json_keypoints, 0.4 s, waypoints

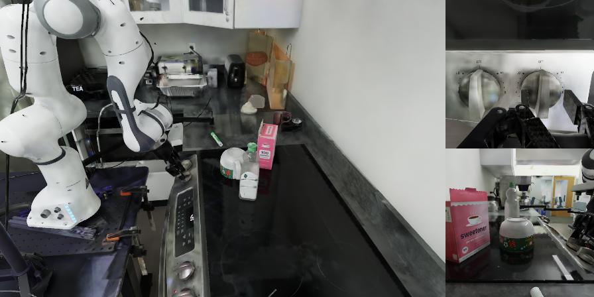R 352 155 14, 47 0 -88, 0 -100 -1, 46. Camera 431 -717 686, 8 84 -54, 100 -10 0
{"arm": {"points": [295.9, 154.5, 119.7, 352.1, 187.6, 13.8, 351.9, 122.1, 13.4]}}

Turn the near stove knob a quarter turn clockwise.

{"arm": {"points": [294.7, 156.5, 119.5, 351.0, 190.4, 13.8, 351.1, 124.2, 13.4]}}
